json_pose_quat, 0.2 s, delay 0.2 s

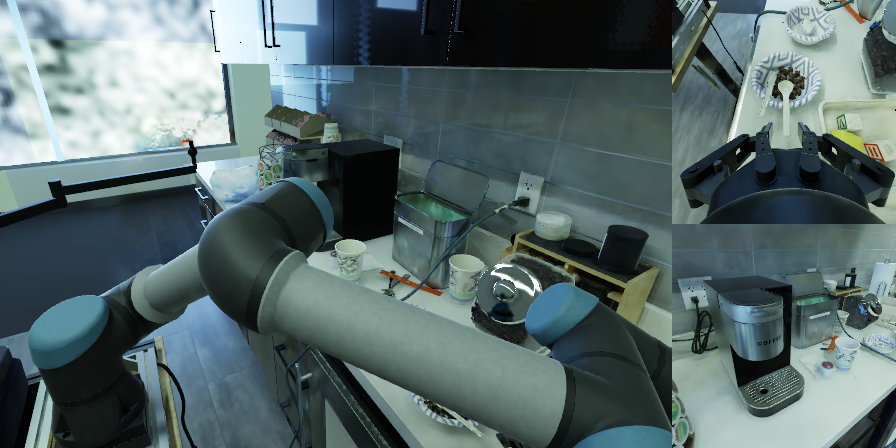R 595 -444 66, -5 53 -84, 100 10 0, 40. Camera 154 -648 599, 45 80 -41, 87 -49 0
{"arm": {"position": [0.595, -0.444, 0.066], "rotation": [0.206, -0.646, -0.711, -0.188], "gripper": 0.040}}

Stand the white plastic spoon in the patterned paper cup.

{"arm": {"position": [0.595, -0.440, 0.065], "rotation": [0.203, -0.646, -0.712, -0.185], "gripper": 0.000}}
